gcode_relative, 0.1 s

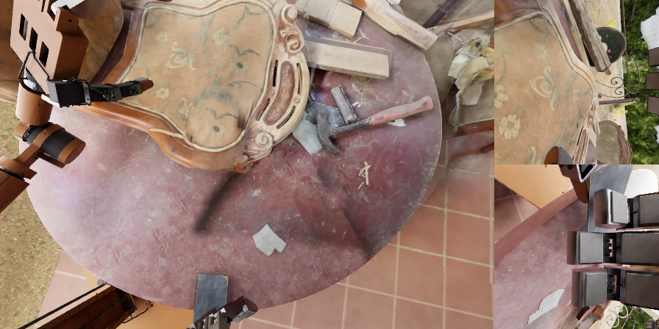R 263 -107 15, 20 42 -88, -44 -77 -47, 0, tips -134 -65 119, -109 -66 87, -71 -82 98, -52 -108 86. L 402 435 190, 55 4 -83, 53 75 39, 121, tips -132 38 143, -216 178 107, -191 209 105, -161 233 94. Camera 433 63 565, 11 18 -98, 87 -50 1

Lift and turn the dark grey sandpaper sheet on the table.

T1 G91 G1 X-0.9 Y-0.9 Z2.3 A0.7 B0.2 C0.0 S13.8
T1 M100 (thumb) 0.3 1.8 2.1
T1 M100 (index) -2.0 -3.0 5.9
T1 M100 (middle) -6.6 -6.4 4.1
T1 M100 (ring) -6.0 -6.2 3.8
